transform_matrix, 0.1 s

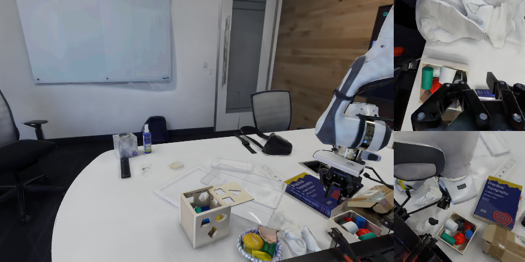R 361 -68 161, -3 9 -100, 95 30 0, 39. Camera -147 609 661, 90 -28 -35, -29 -96 3
matrix: -0.295 0.955 -0.033 0.361 0.950 0.297 0.093 -0.068 0.099 -0.004 -0.995 0.161; gripper: 0.039

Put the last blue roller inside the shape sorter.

matrix: -0.255 0.967 -0.013 0.358 0.963 0.255 0.091 -0.111 0.091 0.011 -0.996 0.160
